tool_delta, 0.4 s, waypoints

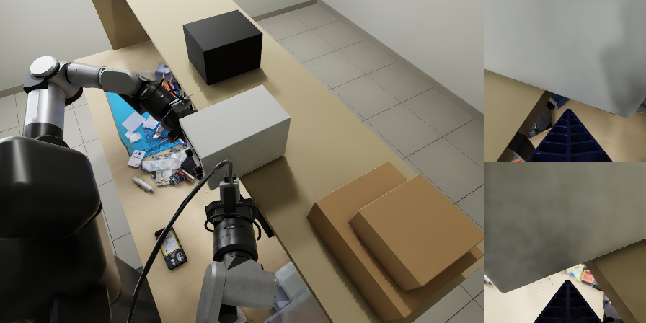R -22 634 339, -8 35 93, 100 -1 9, 0. L -95 635 471, 75 34 -57, -61 1 -80, 0. Camera 1060, 1 83 55, 100 -1 0

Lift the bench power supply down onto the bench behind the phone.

R503498526500501498500 L501503527500500502500
